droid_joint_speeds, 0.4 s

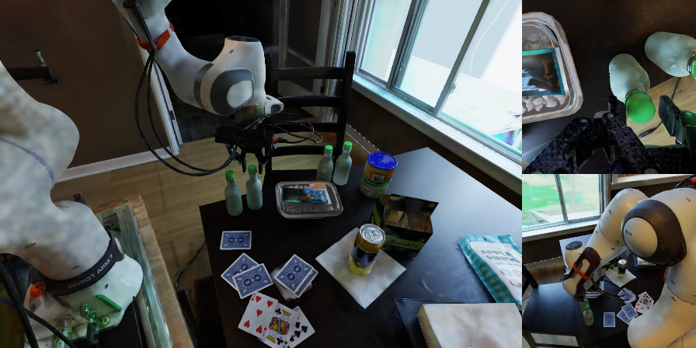R joints -26 5 38 -149 -8 154 -27, 427 105 155, 0 0 -100, -74 67 0, 43. Camera 161 -405 629, 38 66 -65, 85 -52 -3

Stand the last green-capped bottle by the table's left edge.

[-0.01, -0.33, 0.07, 0.01, 0.44, -0.26, -0.32, 0.38]
